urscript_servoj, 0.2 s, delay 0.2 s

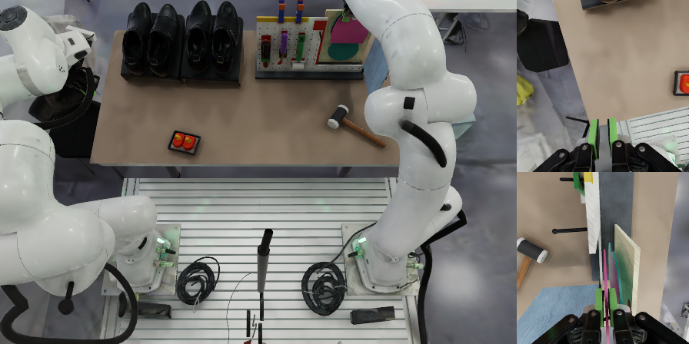R joints 35 22 -30 -75 11 95 -80, 654 -272 275, 0 0 -100, 100 -1 0, 4. L joints 9 -39 6 -142 0 113 26, 382 505 262, 18 -2 -98, -17 -98 -1, 10. Camera -262 12 1175, 39 0 -92, 0 -100 0
servoj([0.6066, 0.3843, -0.5291, -1.3078, 0.1948, 1.6584, -1.3961]) # right
rq_move(244) # right
servoj([0.1622, -0.6824, 0.1068, -2.4767, 0.0059, 1.9803, 0.4490]) # left
rq_move(224) # left

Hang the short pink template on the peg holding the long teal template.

servoj([0.5921, 0.4114, -0.5250, -1.2756, 0.2042, 1.6505, -1.4013]) # right
rq_move(255) # right
rq_move(225) # left
